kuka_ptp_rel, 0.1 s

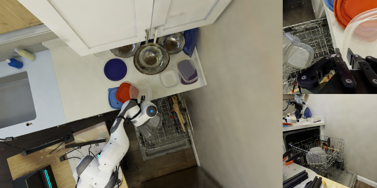R joints 29 17 3 -115 19 133 39, 492 362 55, -10 23 -97, 33 93 18, 19. Camera 472 317 1425, 3 8 -100, 94 -35 0

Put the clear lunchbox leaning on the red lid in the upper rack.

PTP_REL {A1 -0.40, A2 -0.83, A3 -0.21, A4 0.17, A5 -0.20, A6 -1.06, A7 0.01}
GRIP(0.3)
